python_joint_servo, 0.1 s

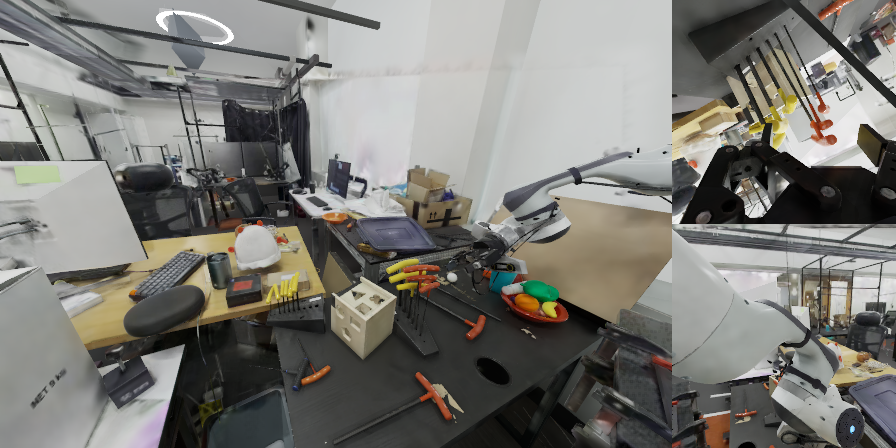R joints -88 73 50 -110 10 129 -99, 511 -126 204, 29 88 -38, -75 46 47, 81. Camera 324 529 564, 71 -61 -35, -65 -76 1
arm.servo_j([-1.528, 1.274, 0.872, -1.922, 0.173, 2.250, -1.729])
arm.gripper.move(0.081)

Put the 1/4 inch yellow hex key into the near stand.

arm.servo_j([-1.591, 1.229, 0.896, -1.964, 0.188, 2.217, -1.735])
arm.gripper.move(0.086)
